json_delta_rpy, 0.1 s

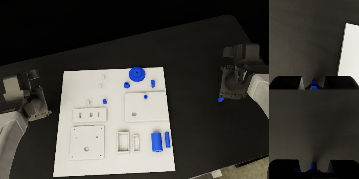R 373 -391 48, 36 -18 -92, -44 -90 1, 13. L 504 216 24, 52 0 -86, 0 -100 0, 7. Camera 146 -5 777, 42 -12 -90, -29 -96 0

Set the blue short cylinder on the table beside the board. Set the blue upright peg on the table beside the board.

{"right": {"position": {"x": -0.1, "y": -0.1, "z": -0.4}, "grip": 0.00}, "left": {"grip": 0.00}}
